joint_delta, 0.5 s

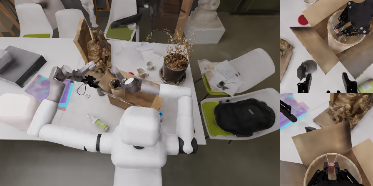R joints 89 9 -90 -89 110 35 -38, 475 200 282, 49 58 -64, 76 -65 -1, 14. L joints -97 80 82 -94 -35 44 -76, 445 330 316, 28 -48 -83, -86 -50 -1, 69. Camera -140 2 1215, 49 0 -87, 3 -100 1

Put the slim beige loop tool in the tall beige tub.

R516392502681583657507498 L500500500500500500500501
